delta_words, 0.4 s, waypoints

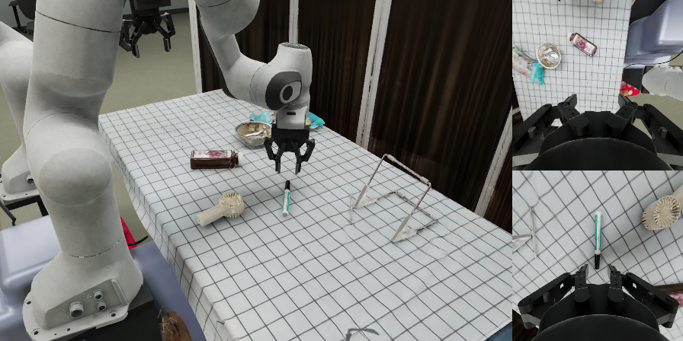R 88 579 916, 0 100 0, -100 0 9, 40. L -299 333 1149, 3 100 0, -83 3 -56, 85. Camera 653, 0 54 84, 100 0 0

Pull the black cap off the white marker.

R right 2 down 50 away 1 ccw 3 open 1
